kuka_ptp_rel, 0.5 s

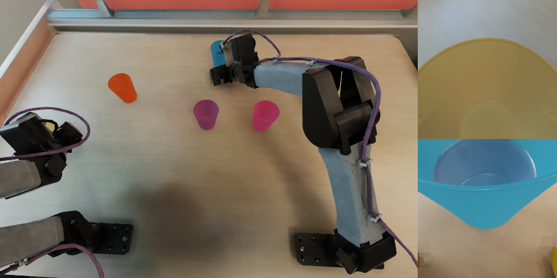R joints 25 146 108 -4 0 0, 585 -34 16, 68 32 -66, 42 -91 0, 92. L joints 25 82 15 30 -19 -15, 266 491 52, 55 62 -56, 75 -66 1, 68. Camera 53 -2 549, 41 4 -91, 4 -100 -2

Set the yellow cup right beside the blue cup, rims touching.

R: PTP_REL {A1 -5.21, A2 -24.97, A3 -31.56, A4 7.09, A5 2.77, A6 2.08}
R: GRIP(92.6)
L: PTP_REL {A1 -14.19, A2 -7.13, A3 14.00, A4 -20.64, A5 2.16, A6 1.98}
L: GRIP(65.3)
